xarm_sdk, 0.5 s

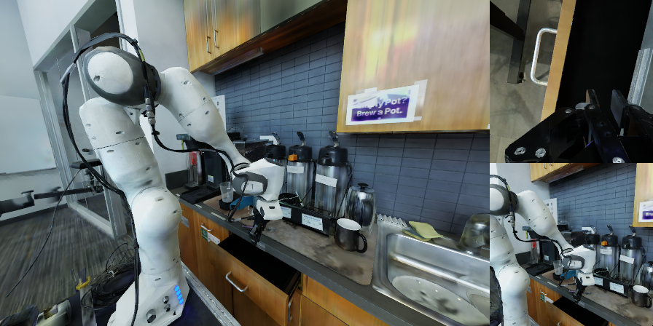R 295 -160 198, -1 22 -98, 99 15 2, 22. Camera -151 -490 625, 75 63 -19, 64 -77 -2
arm.set_servo_cartesian([295.0, -160.4, 197.8, 178.7, -12.6, 98.7])
arm.set_gripper_position(212)

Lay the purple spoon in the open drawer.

arm.set_servo_cartesian([369.0, -52.7, 202.9, 180.0, -0.5, 115.3])
arm.set_gripper_position(434)
